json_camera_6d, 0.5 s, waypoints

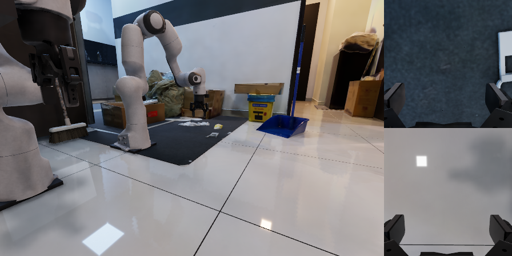R -271 -53 350, 1 97 24, -87 -11 48, 85. L 51 -89 1252, 0 98 20, 88 10 -47, 78. Camera 347, 0 -97 -24
{"right": {"position": [-0.271, -0.053, 0.350], "rotation": [-0.495, 0.208, -0.844, -0.869, -0.112, 0.482], "gripper": 0.085}, "left": {"position": [0.051, -0.089, 1.252], "rotation": [0.479, -0.170, 0.861, 0.878, 0.097, -0.469], "gripper": 0.078}}

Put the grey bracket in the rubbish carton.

{"right": {"position": [-0.271, -0.053, 0.350], "rotation": [-0.495, 0.208, -0.844, -0.869, -0.112, 0.482], "gripper": 0.085}, "left": {"position": [0.153, -0.024, 1.219], "rotation": [0.357, -0.222, 0.907, 0.934, 0.083, -0.348], "gripper": 0.078}}
